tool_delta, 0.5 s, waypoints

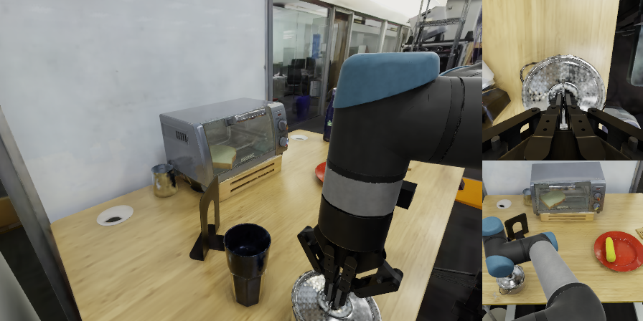R 130 302 225, 1 100 0, 73 0 -69, 3. Camera 401, -1 41 91, 100 2 0

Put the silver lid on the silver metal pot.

R500502512500500500499
